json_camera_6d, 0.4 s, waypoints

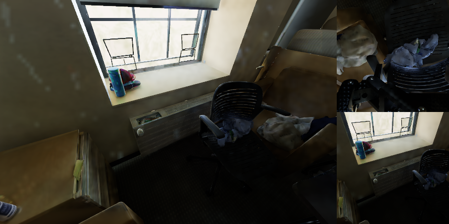R 677 -147 422, 6 67 74, -100 7 2, 89. Camera 783, 1 -76 -65
{"arm": {"position": [0.677, -0.147, 0.422], "rotation": [0.042, 0.741, -0.670, -0.997, 0.071, 0.016], "gripper": 0.089}}

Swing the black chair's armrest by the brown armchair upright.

{"arm": {"position": [0.694, -0.085, 0.567], "rotation": [0.373, 0.653, -0.659, -0.843, 0.535, 0.054], "gripper": 0.089}}
